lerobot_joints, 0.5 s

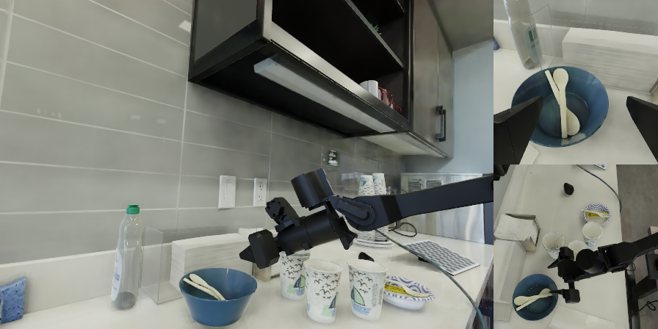R joints 21 108 90 -9 9 3, 537 180 146, 88 17 -45, 20 -98 3, 84. Camera 151 564 295, 75 -66 8, -66 -75 6
{"j1.pos": 21.3, "j2.pos": 108.3, "j3.pos": 90.3, "j4.pos": -9.2, "j5.pos": 9.3, "j6.pos": 2.9, "grip.pos": 98}

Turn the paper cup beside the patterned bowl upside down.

{"j1.pos": 11.2, "j2.pos": 86.5, "j3.pos": 64.8, "j4.pos": 2.6, "j5.pos": 6.0, "j6.pos": 1.7, "grip.pos": 100}
